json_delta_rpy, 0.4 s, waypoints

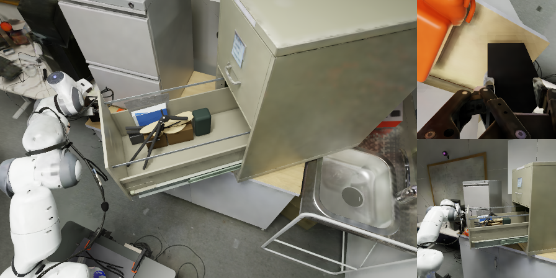R 687 447 88, 27 13 -95, -49 87 -2, 50. Camera 149 -455 1115, 52 21 -83, 40 -92 2

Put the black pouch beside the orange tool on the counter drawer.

{"arm": {"position": {"x": 6.8, "y": 3.2, "z": -19.4}, "rotation": {"roll": 1.2, "pitch": -0.9, "yaw": -1.1}, "grip": 0.12}}
